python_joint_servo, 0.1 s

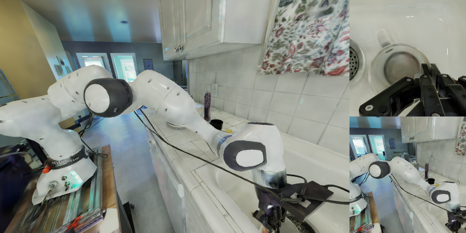R joints -36 68 -12 -61 -14 136 -111, 542 -594 100, -12 -34 -93, -98 17 6, 8. Camera 214 -600 585, 46 80 -38, 85 -52 -7
arm.servo_j([-0.627, 1.187, -0.205, -1.057, -0.239, 2.370, -1.935])
arm.gripper.move(0.008)

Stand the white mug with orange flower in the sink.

arm.servo_j([-0.662, 1.238, -0.176, -1.004, -0.210, 2.409, -1.946])
arm.gripper.move(0.000)
